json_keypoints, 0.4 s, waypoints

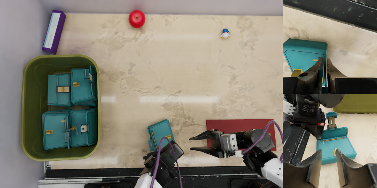R 207 -15 160, -10 99 -7, 99 10 -2, 30. L 146 112 62, -22 -15 -96, -26 96 -10, 3. Camera 307 199 870, 12 -4 -99, -1 -100 4
{"right": {"points": [218.9, -133.6, 169.5, 181.5, -17.2, 161.0, 231.7, -12.1, 160.0]}, "left": {"points": [172.0, 130.6, 177.6, 142.8, 123.1, 60.9, 148.8, 101.1, 63.1]}}

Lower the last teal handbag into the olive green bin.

{"right": {"points": [219.4, -133.1, 169.5, 182.4, -16.6, 161.0, 231.8, -11.6, 159.8]}, "left": {"points": [192.6, 201.6, 295.7, 177.4, 180.3, 178.2, 191.0, 165.8, 180.7]}}
